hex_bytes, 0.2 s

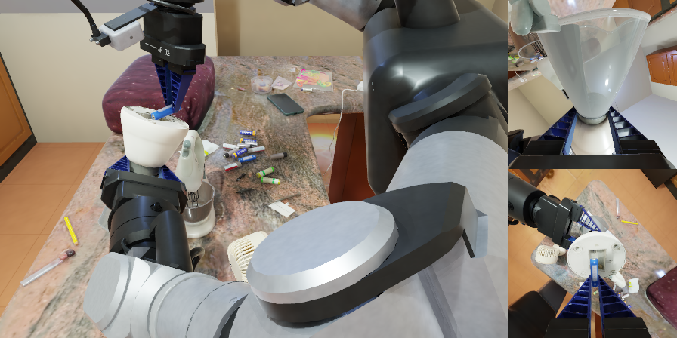R -135 265 544, -16 98 -14, -72 -2 70, 14. L -185 351 503, -29 11 95, -89 -41 -22, 54. Camera 588, 0 59 81, 100 0 0

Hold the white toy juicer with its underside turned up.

81F7FD829800800800ED5800800800800800800E05
